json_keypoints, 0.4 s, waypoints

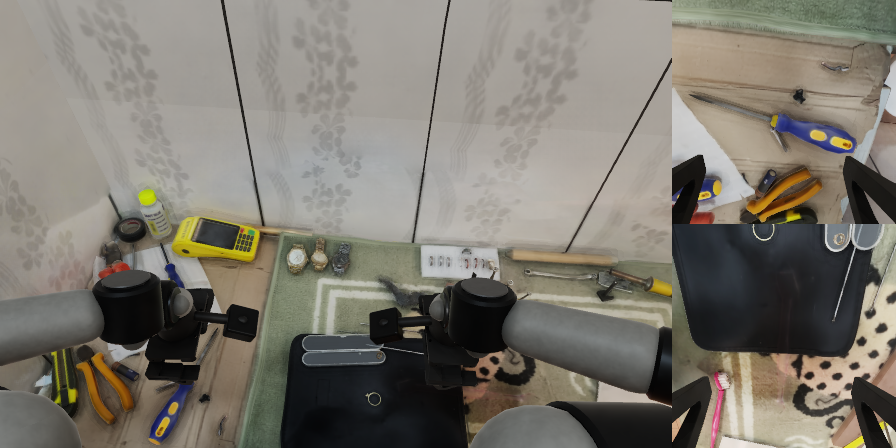R 307 -190 133, 2 -2 -100, 100 -1 2, 89. L 303 186 134, 1 1 -100, -100 -2 -1, 89. Camera -8 -35 792, 66 1 -75, 3 -100 1
{"right": {"points": [305.3, -186.7, 253.3, 252.9, -189.2, 132.4, 362.1, -190.0, 134.3]}, "left": {"points": [301.2, 185.2, 253.8, 248.4, 184.9, 133.0, 357.4, 187.6, 134.6]}}

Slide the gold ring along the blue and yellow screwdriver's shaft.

{"right": {"points": [304.5, -177.4, 243.8, 275.7, -179.9, 123.3, 337.7, -181.0, 124.5]}, "left": {"points": [319.0, 194.5, 248.5, 289.3, 198.0, 127.9, 353.2, 193.0, 129.1]}}
